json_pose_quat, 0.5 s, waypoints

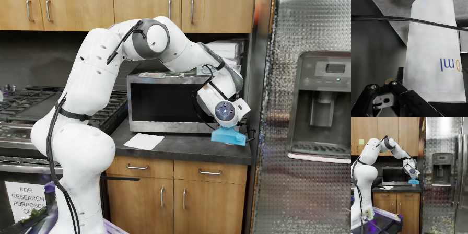R 762 -86 126, 84 29 -46, -31 95 2, 78. Camera -383 -598 608, 76 55 -35, 59 -81 0
{"arm": {"position": [0.762, -0.086, 0.126], "rotation": [0.511, -0.129, 0.845, 0.092], "gripper": 0.078}}

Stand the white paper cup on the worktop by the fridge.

{"arm": {"position": [0.762, -0.090, 0.097], "rotation": [0.517, -0.129, 0.843, 0.077]}}
